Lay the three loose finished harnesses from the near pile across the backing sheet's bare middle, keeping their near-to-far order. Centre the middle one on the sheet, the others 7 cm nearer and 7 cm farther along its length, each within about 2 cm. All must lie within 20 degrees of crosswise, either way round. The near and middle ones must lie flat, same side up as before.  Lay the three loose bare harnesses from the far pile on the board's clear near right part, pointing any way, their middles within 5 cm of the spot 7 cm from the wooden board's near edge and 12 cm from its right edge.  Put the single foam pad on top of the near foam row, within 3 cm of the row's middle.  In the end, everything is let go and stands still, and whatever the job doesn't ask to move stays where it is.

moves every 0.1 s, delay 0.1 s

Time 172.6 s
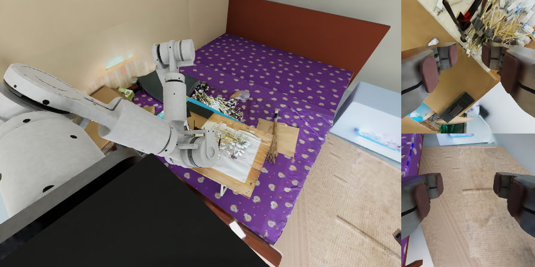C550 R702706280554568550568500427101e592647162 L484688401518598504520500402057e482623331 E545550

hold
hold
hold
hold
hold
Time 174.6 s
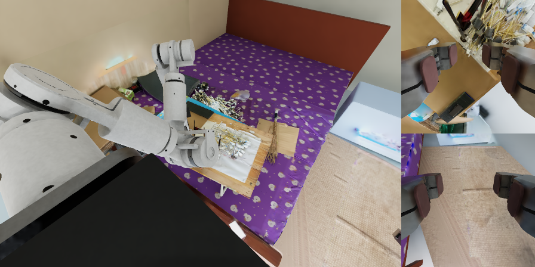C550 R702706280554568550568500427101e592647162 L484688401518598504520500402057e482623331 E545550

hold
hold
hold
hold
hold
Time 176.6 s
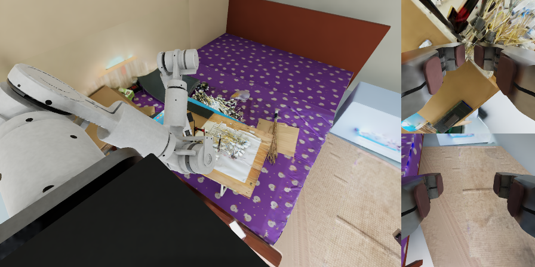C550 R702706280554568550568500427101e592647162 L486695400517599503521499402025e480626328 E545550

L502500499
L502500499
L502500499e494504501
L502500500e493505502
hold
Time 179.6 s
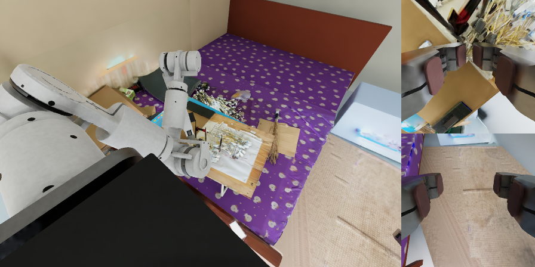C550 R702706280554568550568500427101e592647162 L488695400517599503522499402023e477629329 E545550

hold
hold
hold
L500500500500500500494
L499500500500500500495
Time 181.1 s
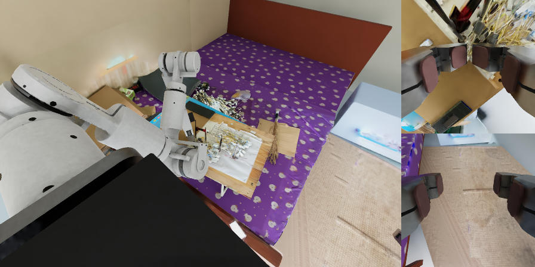C550 R702706280554568550568500427101e592647162 L487696401517599503523499403010e475630329 E545550

L495497501500496500500e495503503
Le494503503
hold
hold
hold
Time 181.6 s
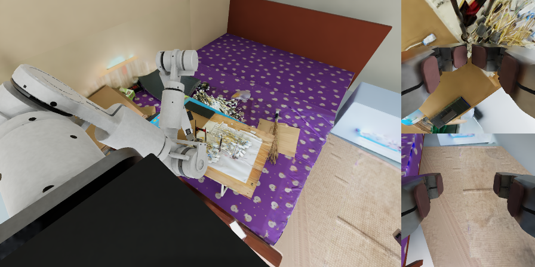C550 R702706280554568550568500427101e592647162 L485694401517599505529500404012e474630330 E545550

hold
hold
hold
hold
hold
hold
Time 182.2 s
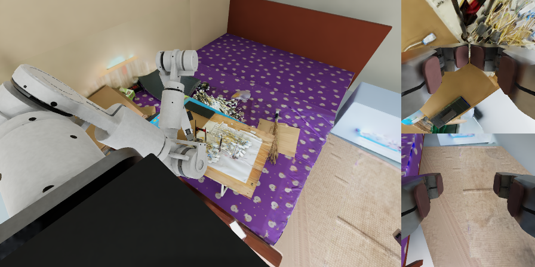C550 R702706280554568550568500427101e592647162 L485694401516599505529500404012e474630330 E545550

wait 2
L500496500500502500519
L499493499500504500519
L499492500500506500524
L499492501500507500516
L499495501500504500505
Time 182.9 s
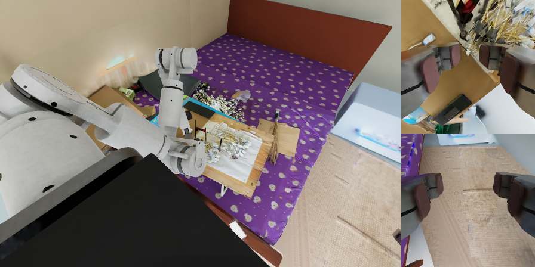C550 R702706280554568550568500427101e592647162 L484692401517599503523499403047e473630332 E545550

hold
hold
hold
hold
hold
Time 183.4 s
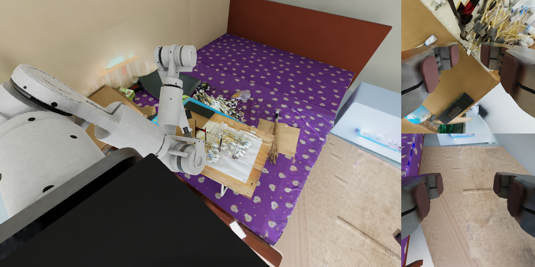C550 R702706280554568550568500427101e592647162 L484691401517599503521499402049e473630333 E545550

hold
hold
hold
hold
hold
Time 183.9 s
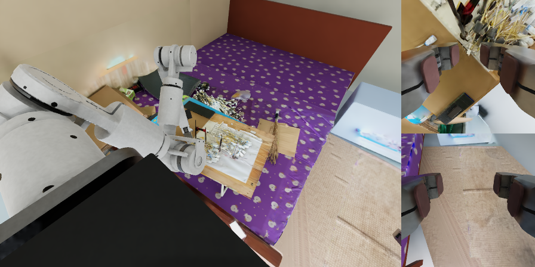C550 R702706280554568550568500427101e592647162 L484691401517599503521499402048e473630333 E545550

hold
hold
hold
hold
hold
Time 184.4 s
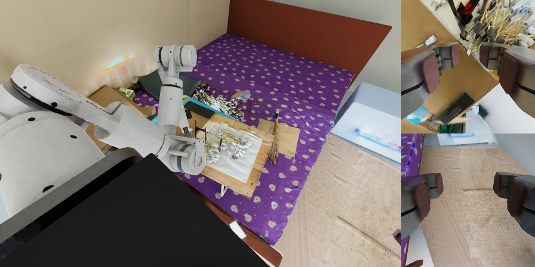C550 R702706280554568550568500427101e592647162 L484691401517599503521499402048e473630333 E545550

hold
hold
hold
hold
hold
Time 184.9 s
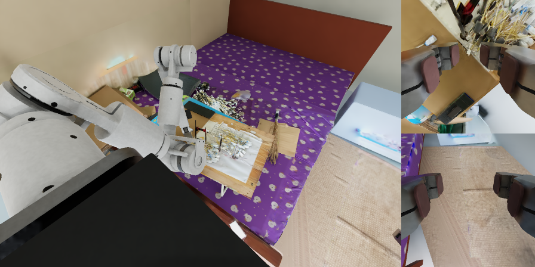C550 R702706280554568550568500427101e592647162 L484691401517599503521499402049e473630333 E545550

hold
hold
hold
hold
hold
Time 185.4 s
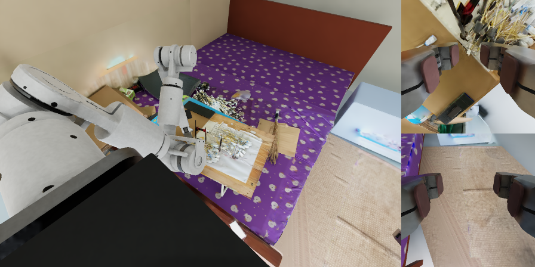C550 R702706280554568550568500427101e592647162 L484691401517599503521499402050e473630333 E545550

hold
hold
hold
hold
hold
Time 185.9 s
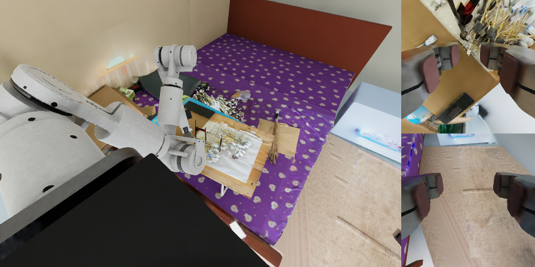C550 R702706280554568550568500427101e592647162 L484691401517599503521499402049e473630333 E545550

hold
hold
hold
hold
hold
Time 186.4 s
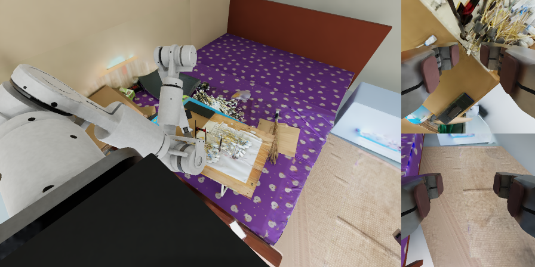C550 R702706280554568550568500427101e592647162 L484691401517599503521499402048e473630333 E545550

hold
hold
hold
hold
hold
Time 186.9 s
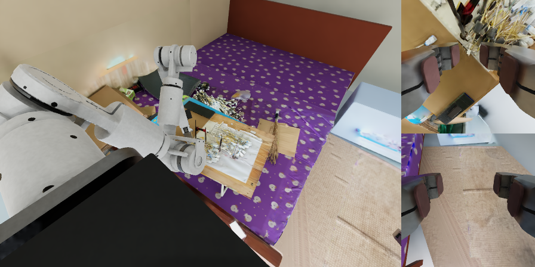C550 R702706280554568550568500427101e592647162 L484691401517599503521499402048e473630333 E545550

hold
hold
hold
hold
hold
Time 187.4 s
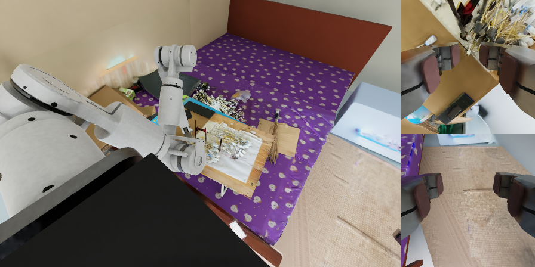C550 R702706280554568550568500427101e592647162 L484691401517599503521499402048e473630333 E545550

hold
hold
hold
hold
hold
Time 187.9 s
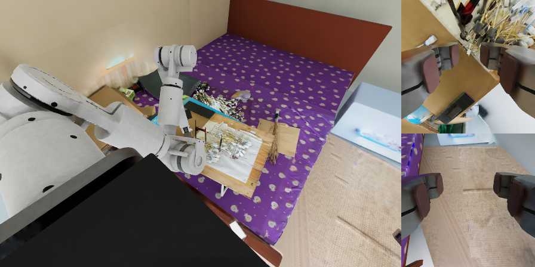C550 R702706280554568550568500427101e592647162 L484691401517599503521499402049e473630333 E545550

hold
hold
hold
hold
hold
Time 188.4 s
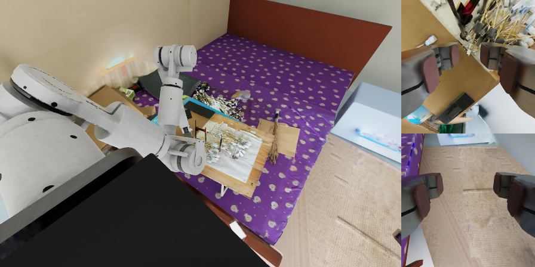C550 R702706280554568550568500427101e592647162 L484691401517599503521499402049e473630333 E545550

hold
hold
hold
hold
hold
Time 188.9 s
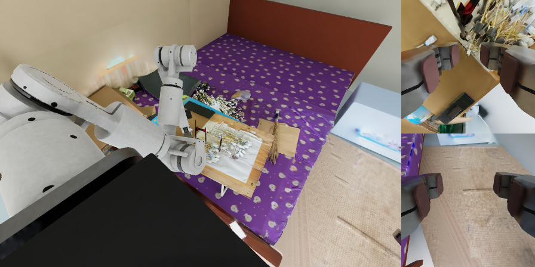C550 R702706280554568550568500427101e592647162 L484691401517599503521499402049e473630333 E545550

hold
hold
hold
L500503500500507501488
L501507501500514501488
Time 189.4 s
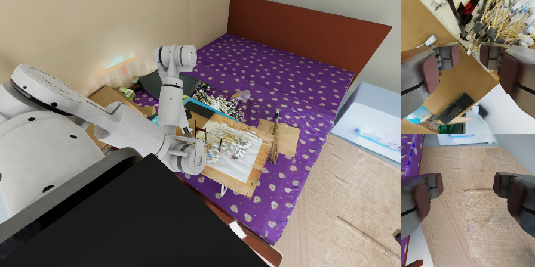C550 R702706280554568550568500427101e592647162 L484691401517599502518499402041e472630333 E545550

L501509501500514501491
L500510500500512501492
L500510499500506501500
L500508500
L501505500
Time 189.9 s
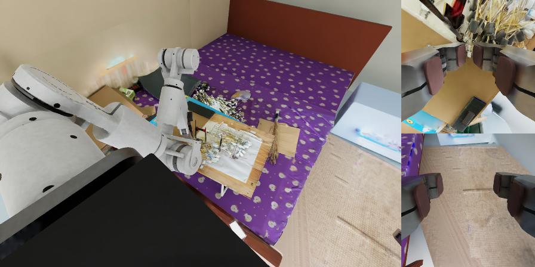C550 R702706280554568550568500427101e592647162 L485695401515599499499500400025e469631335 E545550

hold
hold
hold
L500499499500500506500
L500498499500500512500
L501499498500501508500
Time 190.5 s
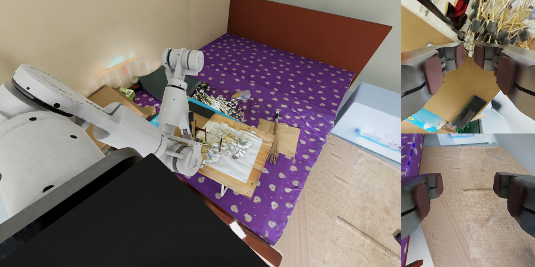C550 R702706280554568550568500427101e592647162 L485695402509600500500500400026e469631335 E545550

L501500496
L500501497
L500501499500500500493
L500501500500500500493e493503503
Le492504503
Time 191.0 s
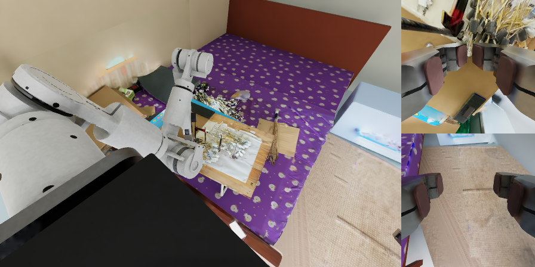C550 R702706280554568550568500427101e592647162 L485695401505600500499500400020e471631335 E545550

L499502500
L500501500500500500492
L500501500500500500493
hold
L500499500
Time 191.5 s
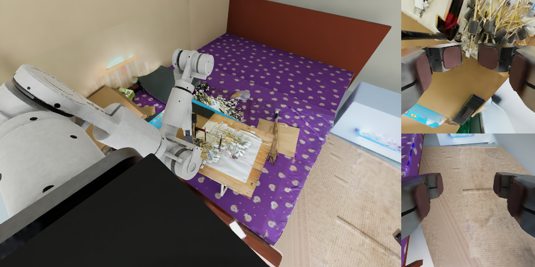C550 R702706280554568550568500427101e592647162 L486696400505600500498500400012e469631335 E545550

L499497500
L499495500
L499493501
L499491502
L499494501
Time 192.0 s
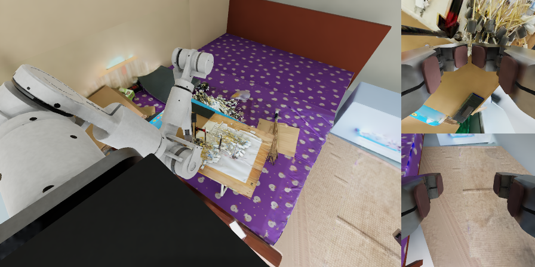C550 R702706280554568550568500427101e592647162 L485694400504600499498499400013e469631336 E545550

L500498501e496501503
Le495502502
hold
hold
hold
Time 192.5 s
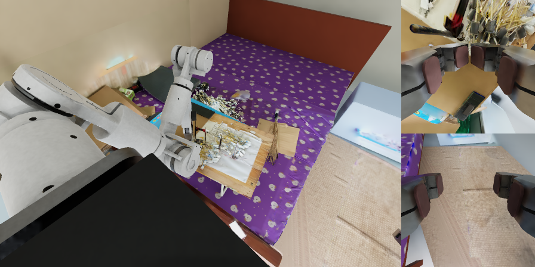C550 R702706280554568550568500427101e592647162 L485693401505600500499500400012e469631337 E545550

L500500500500500500506
hold
hold
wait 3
L499498499500500500520
L497496497500500500520
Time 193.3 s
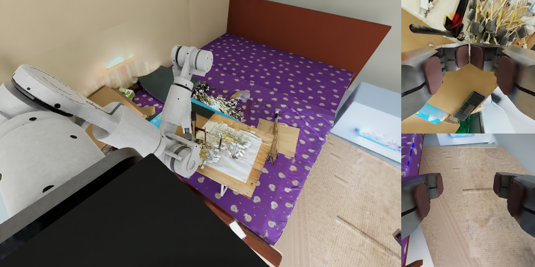C550 R702706280554568550568500427101e592647162 L485693401505600500499500400020e469631337 E545550

L496496497500500500528
L496496498500500500521
L498497499500500500506
hold
hold
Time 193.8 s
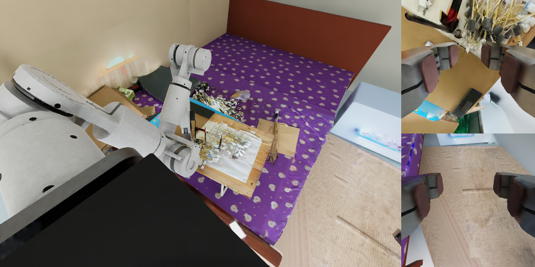C550 R702706280554568550568500427101e592647162 L484691399505600500499500400052e468631337 E545550

hold
hold
hold
hold
hold
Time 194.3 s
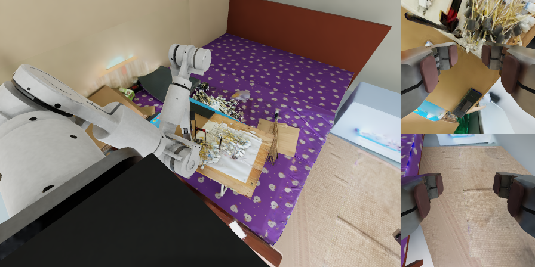C550 R702706280554568550568500427101e592647162 L484691399505600500499500400055e468631337 E545550

hold
hold
hold
hold
hold
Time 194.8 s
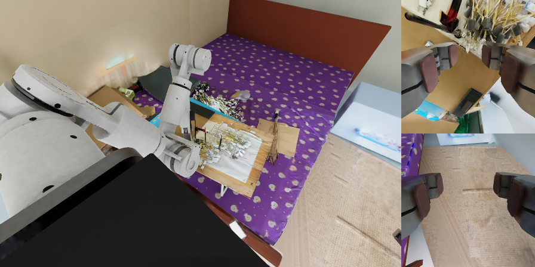C550 R702706280554568550568500427101e592647162 L484691399505600500499500400055e468631337 E545550

hold
hold
hold
hold
hold
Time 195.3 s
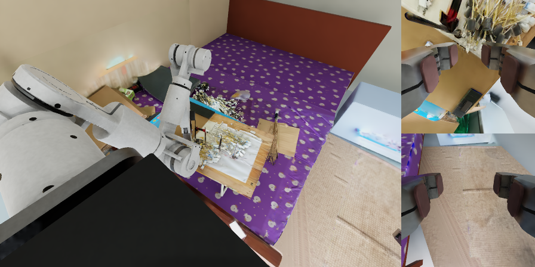C550 R702706280554568550568500427101e592647162 L484691399505600500499500400053e468631337 E545550

hold
hold
hold
hold
hold
